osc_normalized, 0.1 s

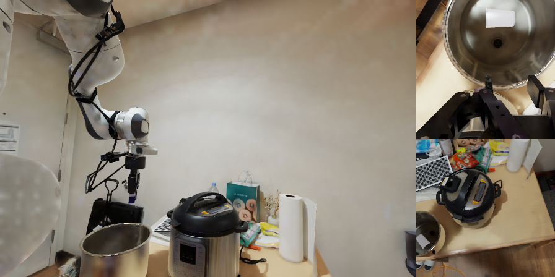R 477 208 292, 0 -1 -100, 78 62 -1, 45. Camera -31 -299 487, 92 38 8, 37 -93 4

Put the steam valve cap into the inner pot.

[0.000, 0.000, 0.000, 0.000, 0.000, 0.000, -0.05]
